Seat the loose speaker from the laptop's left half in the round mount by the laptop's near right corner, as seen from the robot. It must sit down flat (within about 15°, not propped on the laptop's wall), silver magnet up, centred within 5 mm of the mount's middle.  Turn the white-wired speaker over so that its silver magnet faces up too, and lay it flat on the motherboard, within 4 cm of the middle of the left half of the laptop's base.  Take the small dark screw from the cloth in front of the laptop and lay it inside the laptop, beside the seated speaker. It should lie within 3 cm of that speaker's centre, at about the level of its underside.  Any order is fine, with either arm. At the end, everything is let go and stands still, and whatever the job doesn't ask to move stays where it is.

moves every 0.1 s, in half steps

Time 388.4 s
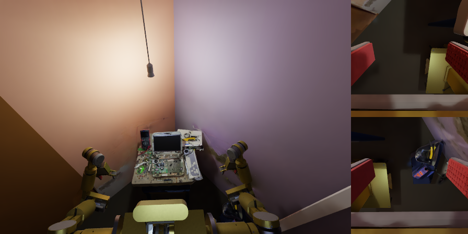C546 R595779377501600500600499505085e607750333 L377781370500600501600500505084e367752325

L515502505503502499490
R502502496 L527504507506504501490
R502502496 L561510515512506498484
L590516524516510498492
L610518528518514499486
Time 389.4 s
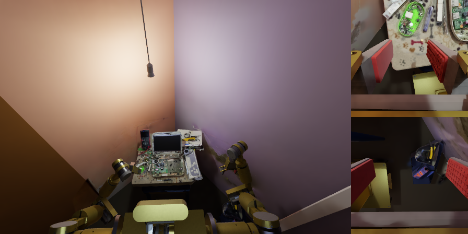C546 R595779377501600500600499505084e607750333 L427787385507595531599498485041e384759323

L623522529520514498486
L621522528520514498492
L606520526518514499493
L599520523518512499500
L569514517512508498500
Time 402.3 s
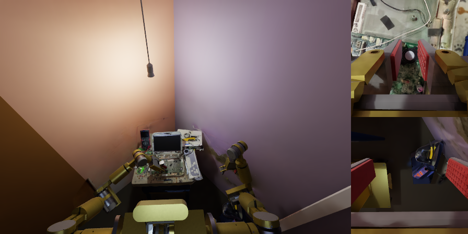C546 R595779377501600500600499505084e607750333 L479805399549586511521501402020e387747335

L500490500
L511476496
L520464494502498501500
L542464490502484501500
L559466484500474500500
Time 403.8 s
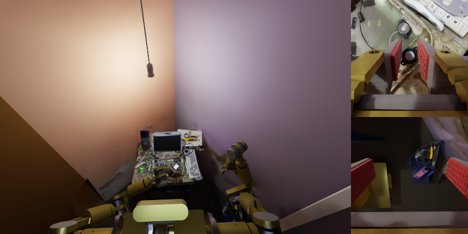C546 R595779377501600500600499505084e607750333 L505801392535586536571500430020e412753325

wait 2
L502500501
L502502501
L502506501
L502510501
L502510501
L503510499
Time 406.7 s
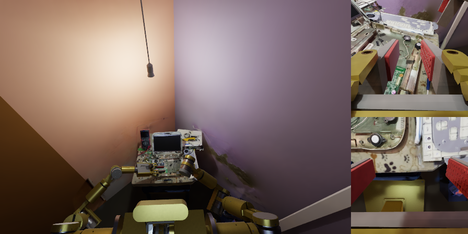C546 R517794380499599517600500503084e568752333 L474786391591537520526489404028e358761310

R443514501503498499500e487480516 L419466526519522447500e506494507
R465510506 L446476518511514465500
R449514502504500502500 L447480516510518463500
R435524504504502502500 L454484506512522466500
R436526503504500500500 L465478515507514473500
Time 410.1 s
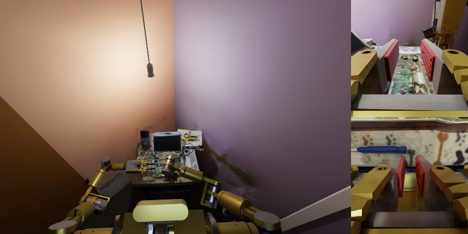C546 R490809374500600501600500503013e556738340 L458782395600501502502497400029e365754323

R500506500
R498504499
R498504499
R498504499
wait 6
R500502500499500502495
R500504500499500502495
R503504499498502499495
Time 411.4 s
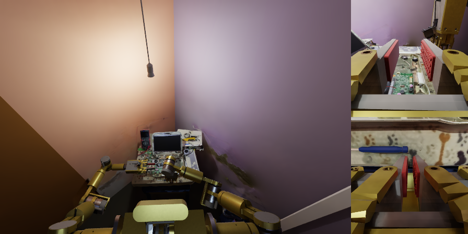C546 R490809374499600501600501504006e556738340 L458782395600501502502497400029e365754323

R503500499498502499495
R500498500500500500495
hold
hold
hold
R500502500500500500507
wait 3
R500494500
R500490500
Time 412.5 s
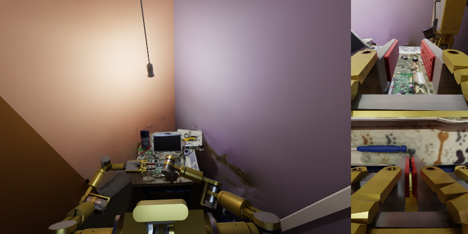C546 R490809374500600501600500503002e556737340 L458782395600501502502497400029e365754323

R503480503
R505472504
R513474516
R520476524
R528482536
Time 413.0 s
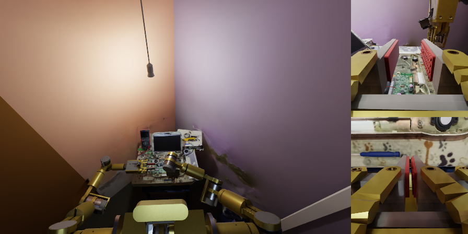C546 R494803377500600501600500504002e557735342 L458782395600501502502497400029e365754323

R528488545
R522492549
R514496548
R507504534
R503512523
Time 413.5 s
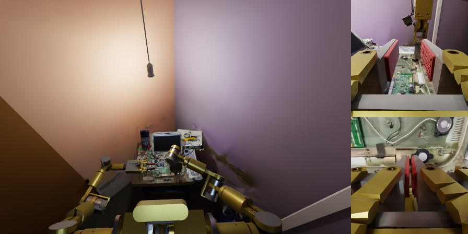C546 R499802388500600501600500503002e559730346 L458782395600501502502497400029e365754323

R502512512
R499510502
R498506499e505494504
Re506492507
hold
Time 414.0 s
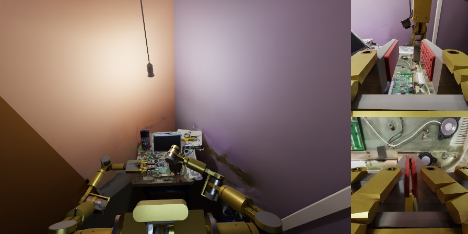C546 R498804389500600500600500504002e559729346 L458782395600501502502497400029e365754323

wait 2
R500502500
R500502500
R499504502
R499508502
R499506502
R500504500
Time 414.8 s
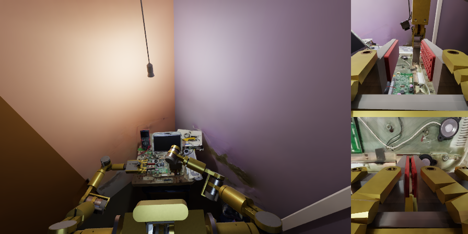C546 R498805389500600500600500503002e559729346 L458782395600501502502497400029e365754323

hold
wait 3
R500500500500500500514
R500500500500500500507
hold
hold
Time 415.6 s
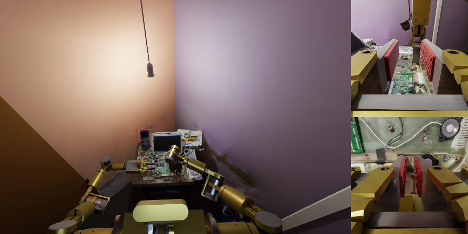C546 R498805389499600501600501503010e559729346 L458782395600501502502497400029e365754323

hold
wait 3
R500494500
R500490500
R504482506509498500506
R508476512517496501506
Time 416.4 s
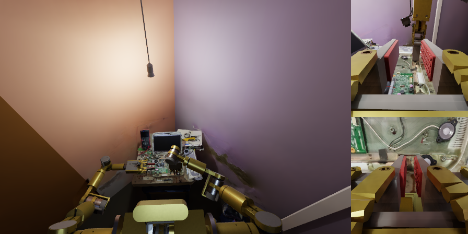C546 R498802390499600505600500504011e562731346 L458782395600501502502497400029e365754323

R520482520534490502512
R527486527548484501509
R533492530555480500512
R536494533561480500507e553624414
R533504525553482499505e533636384
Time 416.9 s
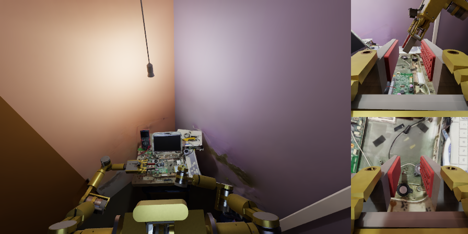C546 R505797400494586551598494520026e576751336 L458782395600501502502497400029e365754323

R526516511541486500500
R517522507525492502500
R511528500513496501500e515542441
R506520502506498501500e495532452
R503518497
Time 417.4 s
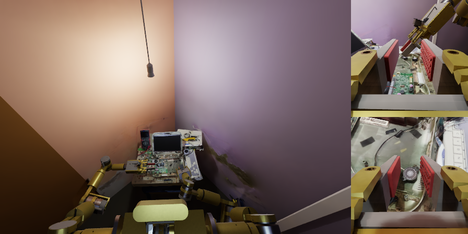C546 R509802401490575565597491524026e581766318 L458782395600501502502497400029e365754323

R501508498
Re490506489
Re489504491
hold
hold
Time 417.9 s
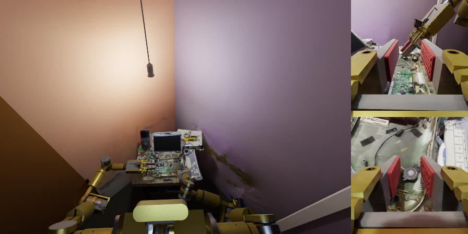C546 R509803401490575565597492524026e580768316 L458782395600501502502497400029e365754323

hold
R500502500499500497500
hold
R500506500499500497500e473512471
R500510500500502496500e466514463
R498514495498502495500
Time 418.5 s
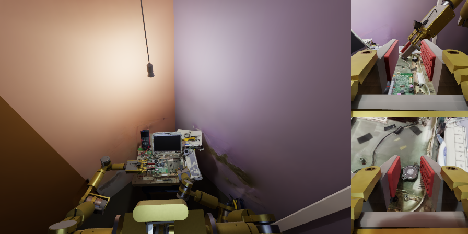C546 R509804401493576565597489524026e576769312 L458782395600501502502497400029e365754323

R499512497
R500510500499500497500e479504482
R500508500499502497500e476504481
R499506497
hold
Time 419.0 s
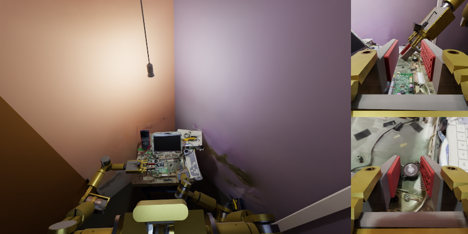C546 R509806401494576565596487523026e573770309 L458782395600501502502497400029e365754323

hold
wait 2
R500500500499500497495
R500500500498500499495
R498498499500500500492
R500500500500500500492
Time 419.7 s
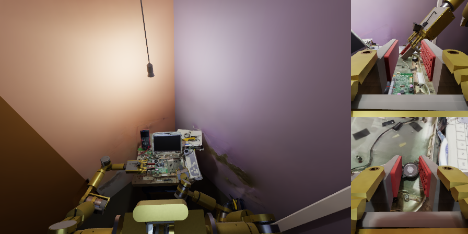C546 R509806402495576565596487523021e573769310 L458782395600501502502497400029e365754323

R500500500500500500495
R500500500500500500495
R500500500500500500506
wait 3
R500496500
R500490500
R498478499
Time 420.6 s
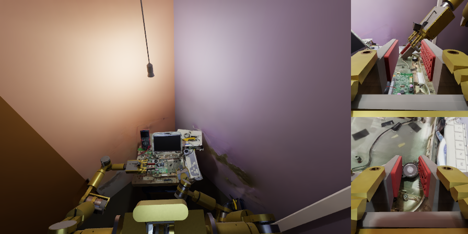C546 R509805401496576564596487523021e572769310 L458782395600501502502497400029e365754323

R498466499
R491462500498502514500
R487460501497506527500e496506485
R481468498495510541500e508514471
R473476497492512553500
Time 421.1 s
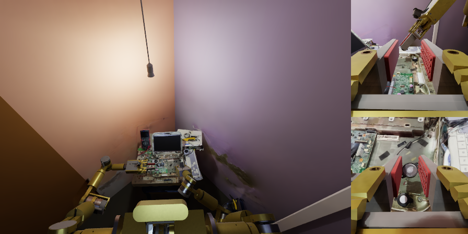C546 R504795401479575563598512518021e572771306 L458782395600501502502497400029e365754323

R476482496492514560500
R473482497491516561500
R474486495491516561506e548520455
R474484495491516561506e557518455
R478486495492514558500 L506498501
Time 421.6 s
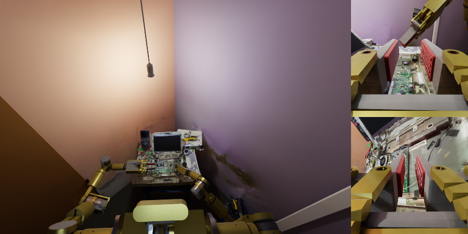C546 R496789400448558563576565503013e581776294 L458781395600501502502497400029e365754323

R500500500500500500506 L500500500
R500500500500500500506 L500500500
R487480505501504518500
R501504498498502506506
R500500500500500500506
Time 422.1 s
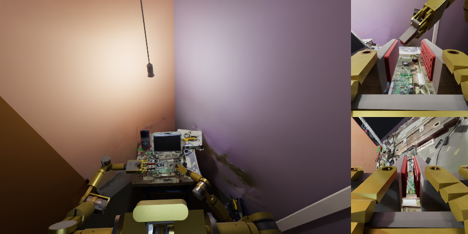C546 R495788401445555563572570501006e582777291 L458781395600500502502497400029e365754323

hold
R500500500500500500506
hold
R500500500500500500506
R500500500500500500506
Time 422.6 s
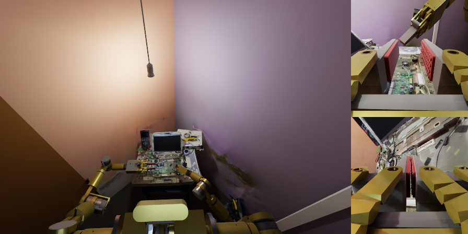C546 R495788401445555563572570501000e581777291 L458781395600500502502497400029e365754323

hold
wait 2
R502504501501498492514
R503508499503498482510
R503516499507496464517
R502522496510492448510e485482565
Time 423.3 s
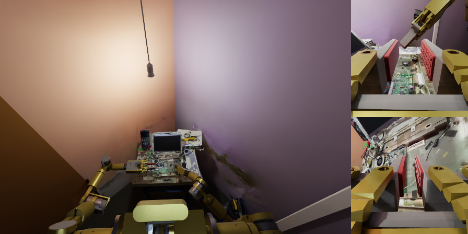C546 R496791400456563564585553505014e578775296 L458781395600500502502497400029e365754323

R503522499512492438516e472474575
R506524502514492432511
R498524499512492442507
R498526499509492454500
R500528500505496469500
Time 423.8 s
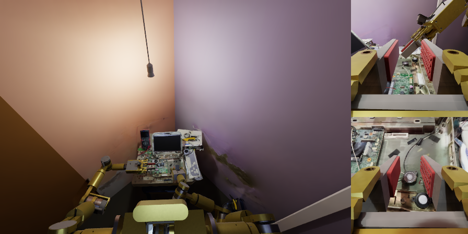C546 R498800400488572569599503514027e570769308 L458781395600500502502497400029e365754323

R500526500502498486500e479502484
R500520500e487508475
R501516498
R500506500
hold
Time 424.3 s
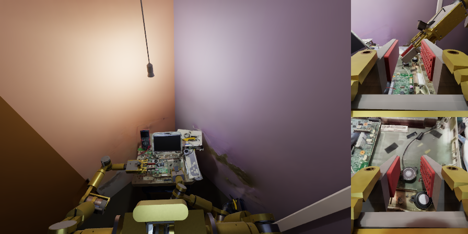C546 R498803400491572569599499515027e567770306 L458781395600500502502497400029e365754323

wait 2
R498502499501498498500
R498504499500496496500
R496508498500494496500
R494510499500492496500e496504489
R496512498499494497500e493504486
R498512499
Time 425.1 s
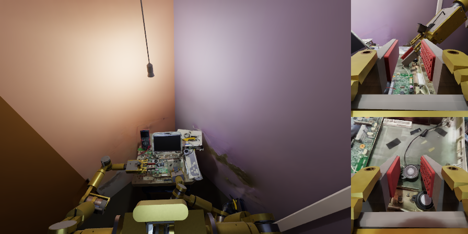C546 R497805400489572568598496519027e567770305 L458781395600500502502497400029e365754323

R500508500
R500506500
hold
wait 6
R500502500
hold
